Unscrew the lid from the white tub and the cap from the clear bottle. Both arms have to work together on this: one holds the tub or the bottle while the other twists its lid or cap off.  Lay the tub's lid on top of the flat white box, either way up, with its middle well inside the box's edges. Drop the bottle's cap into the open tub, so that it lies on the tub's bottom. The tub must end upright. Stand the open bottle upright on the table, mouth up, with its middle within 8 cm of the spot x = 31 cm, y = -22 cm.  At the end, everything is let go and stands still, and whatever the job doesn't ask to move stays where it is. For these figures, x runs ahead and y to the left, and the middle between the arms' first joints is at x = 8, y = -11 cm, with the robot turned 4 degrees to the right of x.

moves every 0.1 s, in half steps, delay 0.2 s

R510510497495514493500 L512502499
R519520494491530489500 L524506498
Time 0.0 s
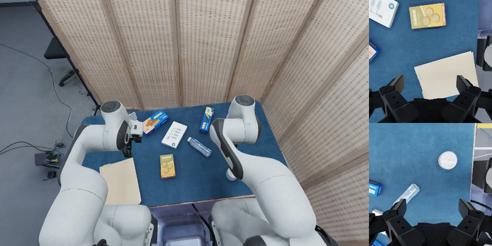C556 R552715363500600500507500400085e558631244 L430715356499600500503500400085e433632237

R529530491486542482500 L545510496500498500500
R537540490482548478500 L563514494
R541548488478550476500 L583520494500494498500
R543552490476552475500 L595526492500494498500
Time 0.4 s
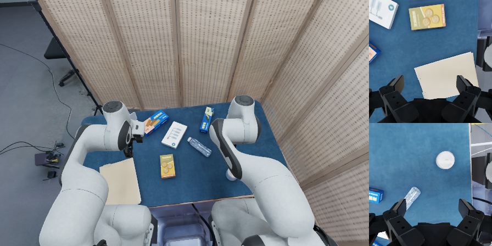C556 R553716362502600498493498400085e557630245 L433715356498600500502500400085e432632237

R543550490474552475500 L602530490500492498500
R543548492474552475500 L603534490500492498500
R543542494474552477500 L603538490498492498500
R541540496476550477500 L601538492498492498500
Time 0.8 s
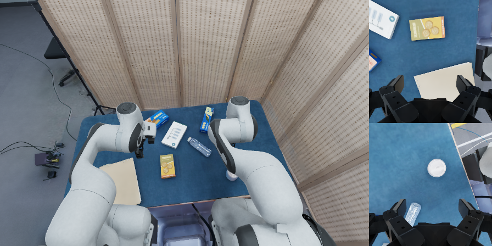C556 R558722360509599489467492406085e553628251 L445716355498600501504501400085e432632237

R540538498476550477500 L601540492496492498500
R540538498476550475500 L603542494496492496500
R540538498474552475500 L605540497496492496500
R538538498474552477500 L605540497496492496500
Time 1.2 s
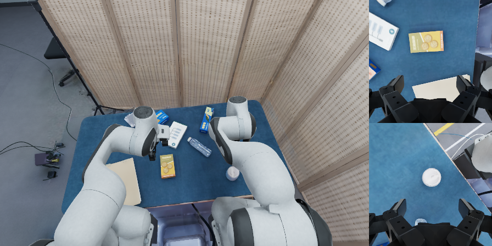C556 R564728358514596476441489420085e550625260 L462719353498600502507502400085e433631238

R538540498474552477500 L607536497494492497500
R538540498474550477500 L609534499494492497500
R538540498474550477500 L613532499494494497500
R538540498476550477500 L614532502494494495500
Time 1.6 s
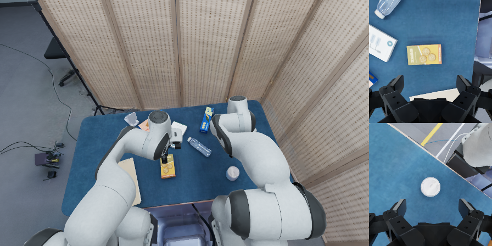C556 R568732357515593465423489437085e550624269 L473723352498600503509503400085e433630242

R538540498476550477500 L615532500492492495500
R538538498476550477500 L615532500492492495500
R539538496474550477500 L615532500492492495500
R539538496474550477500 L617534498492492495500
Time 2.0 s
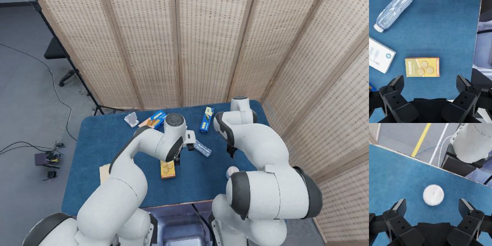C556 R572738355513588454409492460085e553623280 L488726351497600503511504401085e436627248

R536540498473550485500 L617534496492492495500
R536542498473550493500 L617534496492492495500
R536542498472550503500 L617534496492494495500
R532544497471552511500 L615534498492494497500
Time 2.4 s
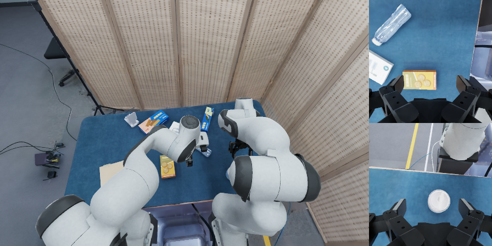C556 R577742354507583444401498484085e556624290 L502729350498600503514503401085e439625256

R524544498472554515500 L610534501494494499500
R520546500472556517500 L608534503496494500500
R516546502472556517500 L608534507496494500500
R514546501472556517500 L608534507496494500500
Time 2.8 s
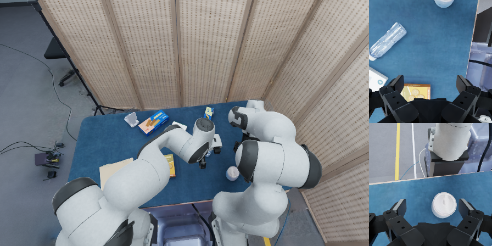C556 R583748352487575435401493512085e564627302 L520732348500600502517502401085e443624267

R512546501472554519500 L608536507496494500500
R512546501474554519500 L610536505494494499500
R510546503474554519500 L610540505494494499500
R510546503474556517500 L612542503494494499500
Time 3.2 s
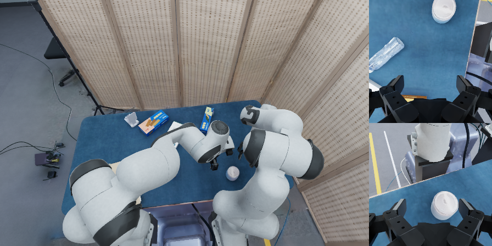C556 R585753351468568434407489534085e571631310 L532735348499600503519503402085e446625277

R510546503472554519500 L612548501494496499500
R508546503472554519500 L613552497494496497500
R506548505472554519500 L609560497492494497500
R503550506474554519500 L605564499494494499500
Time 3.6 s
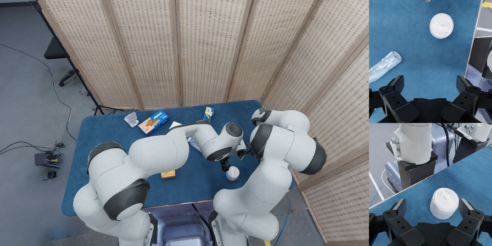C556 R587760350446558439420487558085e579636317 L546738347499600503521503402085e451628292

R501550506474554519500 L598574502494494499500
R499550506474554519500 L592582503496494500500
R497548506474552519500 L580588504496494500500
R497544506476548520500 L568588505496494500500
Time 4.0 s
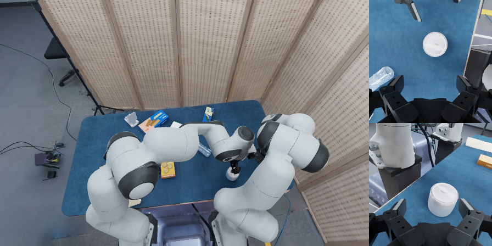C556 R588766349427548450439488578085e587643322 L559745346500600502523501403085e458634304

R497534506480538516500 L552574507
R495532508482536516500 L539566508
R493528509482534514500 L529556509
R491524511484532515500 L523550508
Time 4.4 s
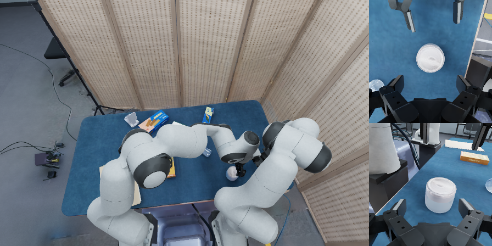C556 R588773348414538465460493591085e595649325 L567757345500600499526499403085e465641313

R493520507487526513500 L521542506502496500500
R493520507489522511500 L518536506
R491520505489518511500 L516532506
R489520505491516509500 L516532506
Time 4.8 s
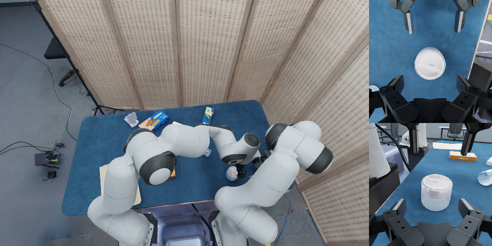C556 R587776348410534474471496596085e598652326 L569761346500600499526499404085e467644315

R489522505491514509500 L514532505
R489524505491514509500 L514532505
R491522505491514507500 L514530505
R494518503493512507500 L514526505
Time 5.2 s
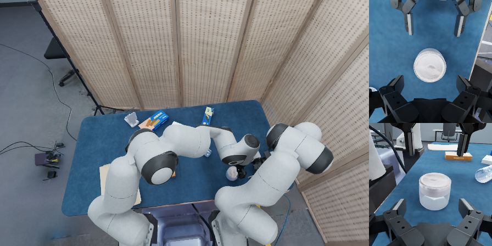C556 R586778348408531478476498597085e599654326 L569763346500600499527499404085e469645316

R496514504495510506500 L512522505
R497512506496508504500 L512518505
R497510506496506504500 L512516505
R497508506496506504500 L512516503
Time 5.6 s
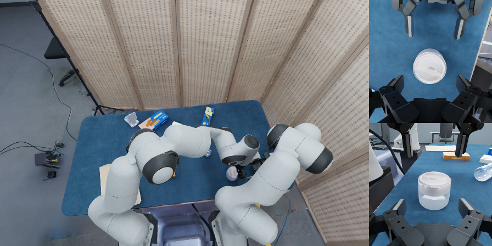C556 R585779348407529480478499598085e600655327 L569765346500600499527500404085e469646317

R500508504498506504500 L508512503
R500508504 L504508502
R502506502 L502502502
R504502502
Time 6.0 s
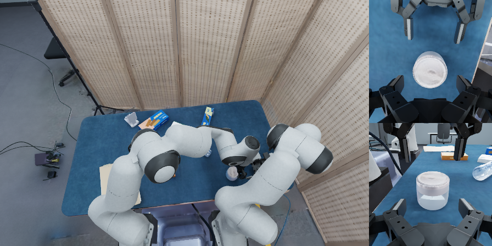C556 R585780349406528481481500598085e601656327 L571767346500600500527500404085e470648318

R502498504 L498494500
R502496504 L498496500
R500494502 L496496498
R498494500 L496496498
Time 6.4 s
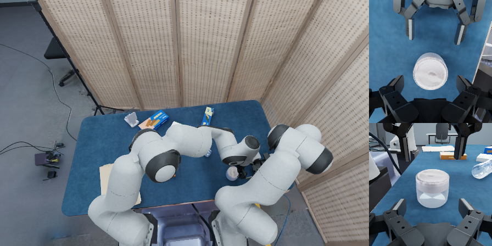C556 R585781349406528482482500598085e602657327 L571767347500600500527500404085e471648318

R496496500 L496496498
R496496500 L496496498
L496496500
L496496500
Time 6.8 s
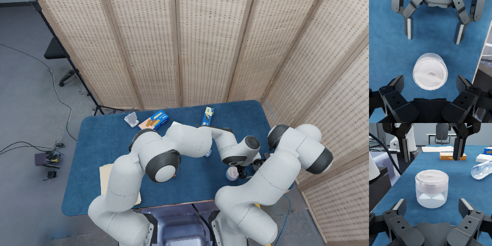C556 R585780349405527482482500598085e602657327 L571767347500600500527500404085e471648318

R478508496 L496508500
R459518492 L496522500
R441524488 L496532500
R433530483 L496540498
R438532482 L498544496
R446528482 L499542494
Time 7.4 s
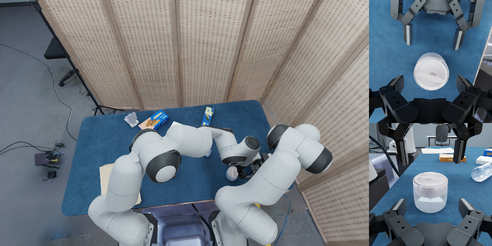C556 R580781349405525482482500598085e601657328 L571769347499600501527501404085e471649318

R459524486503498494500 L498536496
R467520487503498494500 L500532496
R473518487505498494500 L500530498
R473516487505498494500 L500528498
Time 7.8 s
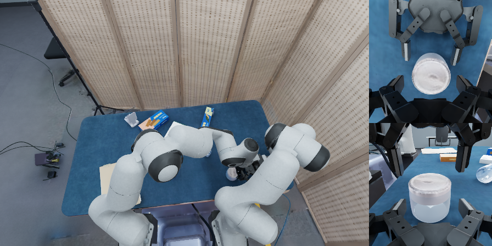C556 R574783348405525482482502598085e600657329 L571772347499600500527501404085e472650319

R473516487505500494500 L500528496
R473516487505500494500 L500528496
R473516487507498495500 L500528496
R479512488507498495500 L500524496
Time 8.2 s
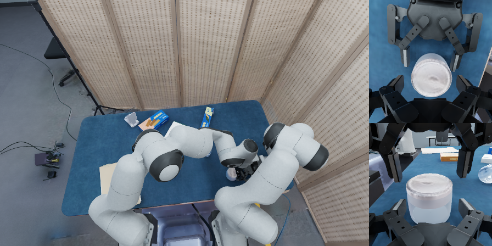C556 R571784348405525482482502598085e599657330 L571774347499600500527501404085e473651320

R485512488507498495500 L500520498
R489510489507498495500 L500516498
R493510491507498495500 L500514498
R493510491507498495500 L500514498
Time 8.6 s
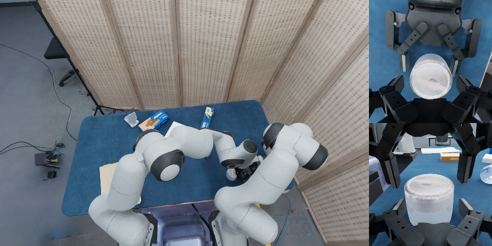C556 R569785347405525481481503598085e599657330 L571776347499600500527501404085e473652320

R493510491507498495500 L500514498
R493506491504500496500 L500512498
R493502493 L500510498
R498498496 L500506498
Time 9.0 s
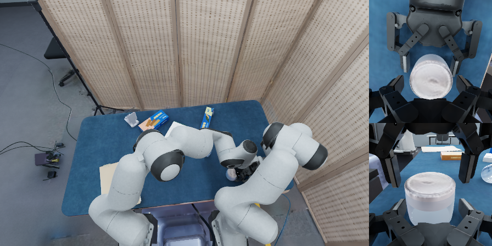C556 R569786347405526481481501598085e598657330 L571777347500600500527500404085e473652320

R502496498
R504494498
R504494500
R502494500
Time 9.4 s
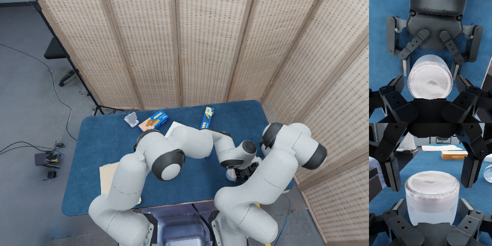C556 R568787346405527482481500598085e598657331 L571778346500600500527500404085e474653321

R500496500
hold
hold
hold
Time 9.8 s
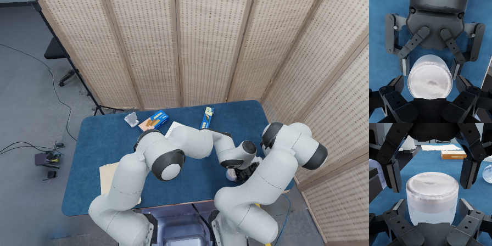C556 R568786346406527482481500598085e598656330 L571778346500600500527500404085e474653321

hold
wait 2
R502502500500500500460
R500502500500500500460
R500500500500500500460 L498496500500500500460
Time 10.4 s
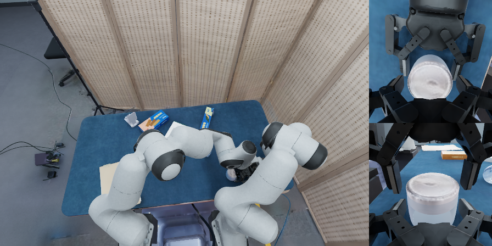C556 R568786346406527482481500598084e597656330 L571778346500600500527500404085e474653321

R502502500500500500460 L498498500500500500460
R500502500500500500460 L498496500500500500460
R500502500500500500460 L498496500500500500460
L498498500500500500460
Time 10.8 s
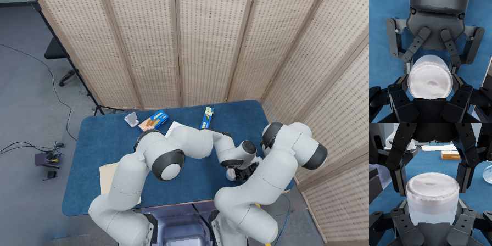C556 R568786346405527482481500598070e597656330 L571778346500600500527500404068e474653321

L498498500500500500460
L498498500500492500460
L498498500500484500490
L498498500500468500490
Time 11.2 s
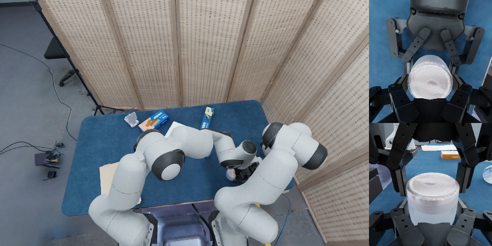C556 R568786346405527482481500598070e597656330 L571778346500600500528500404068e474653321

L498498500500458500490
L498498498500440500490
L498498498498426500490
L498498500498406498490
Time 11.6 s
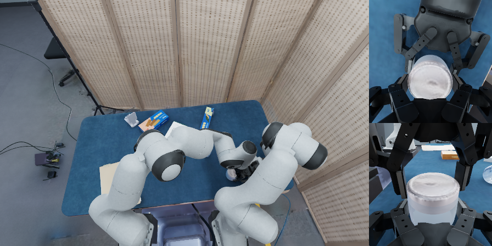C556 R568786346406527482481500598070e597656330 L571778346500600501542501409068e474652320

L498498498498392498490
L500498498498380498490
L500498498498372498490
L500498496496368496490
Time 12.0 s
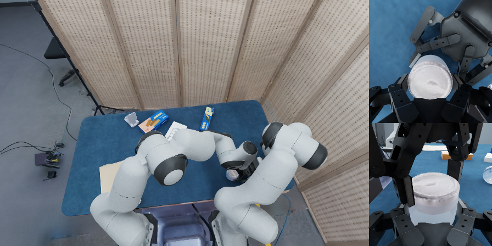C556 R568786346406527482481500598070e597656330 L571778347499600501578502438068e476651316

L500498496496368496490
L502500496496368496490
L503500494498370496490
L505492494498410496490
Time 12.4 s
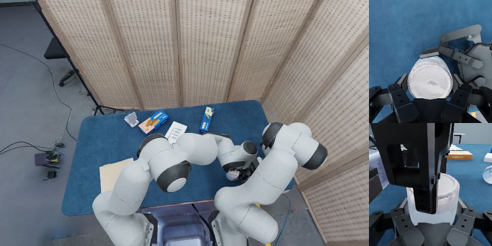C556 R568786346406527482481500598070e597656330 L570778347498600501600502501068e479650311

L505486494496450496490
L507472495496478496490
L507462495494490495490
L507460495496494496490
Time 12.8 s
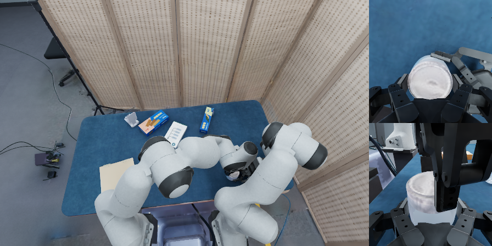C556 R568786346405527482481500598070e597656330 L570777347498600502590501544068e481649308

L505460494496496496490
L507464495496496496490
L505468494494496497490
L505472494494496497490
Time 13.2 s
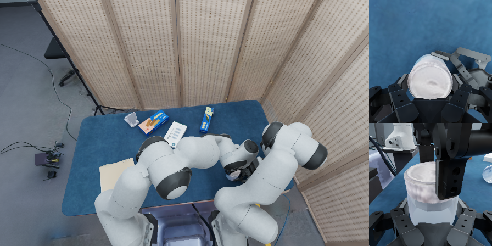C556 R568786346405527482482500598070e597656330 L570773347499600502589500545068e479647306

L501476490492496499490
L499480488492498501490
L497486488492498501490
L497490488492498501490
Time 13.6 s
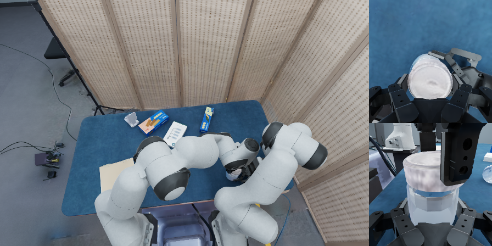C556 R568786346405527482482500598070e597656330 L571769348500600503589498546068e478645305

L497494488492498501490
L497496486492498501490
L497498486492498501490
L497498486492498501490
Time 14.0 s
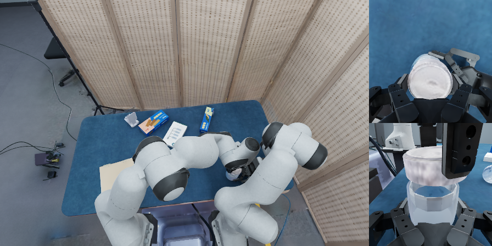C556 R568786346405527482482500598070e597656330 L571768348500600504589498546068e477645305

L499496488494500501490
L501496492
L502498496
hold
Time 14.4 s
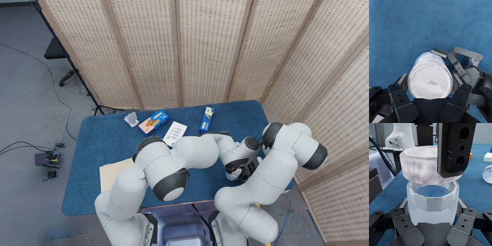C556 R568786346405527482482500598070e597656330 L570767347500600501588500548068e477645305

hold
hold
hold
hold
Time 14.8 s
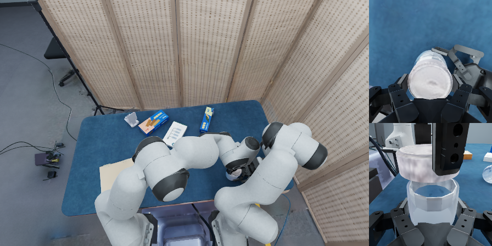C556 R568786346405527482482500598070e597656330 L571767346500600500588500547068e477644305

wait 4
L483498510498506500490
L464492522498512500490
L438488536500518500490
L417482546500522498490
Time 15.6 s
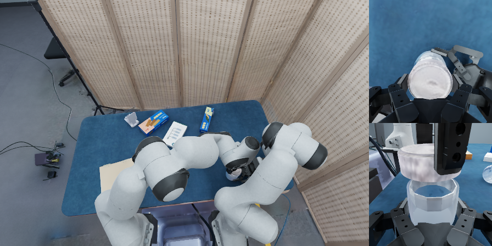C556 R568786346405527482482500598070e597656330 L570767347499600500589500545068e477644305

L405478545500522498490
R500498500 L399476542500524498490
R500494500 L399478540500524498490
R500490500 L402480538500524496490
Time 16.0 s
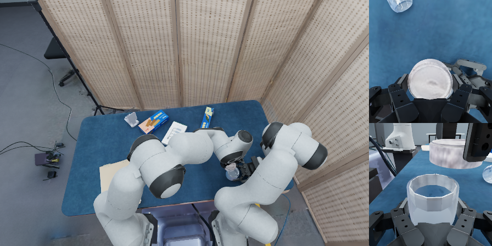C556 R568786346405527482482500598070e597656330 L562766355499600499594501535068e473642306

R500488500 L423486524500518496490
R486488497500496500490 L425490527502520496490
R473486491500494500490 L425492531502522496490
R459484488500492500490 L418492538502524496490
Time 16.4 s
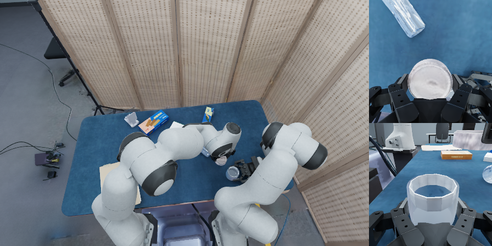C556 R568786346405527482482500598070e597656330 L549763362498600499597502524068e467639307

R459484488500492500490 L430494531502518496490
R443480486502488498490 L426494535502518496490
R431478483502486496490 L426496539503520494490
R500500500500500500490 L500500500500500500490
